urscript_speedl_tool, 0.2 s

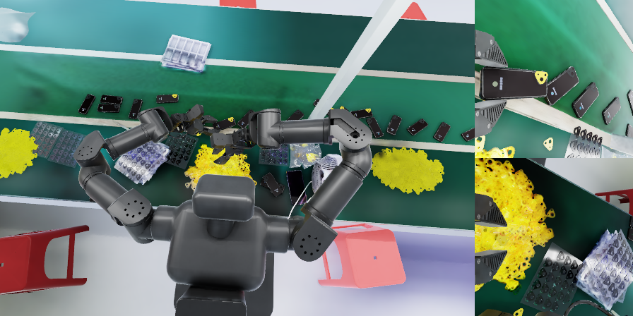R -77 1035 325, -51 85 -10, -19 0 98, 33. L -90 1134 516, 64 71 28, 35 5 -94, 46. Camera 1178, 1 96 30, 100 -1 0

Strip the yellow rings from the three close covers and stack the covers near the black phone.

speedl(in_tool([0.000, 0.000, 0.000, 0.00, 0.00, 0.00]), a=5) # right
rq_move(177) # right
speedl(in_tool([-0.136, 0.208, -0.222, -0.23, 0.01, 0.09]), a=5) # left
rq_move(255) # left
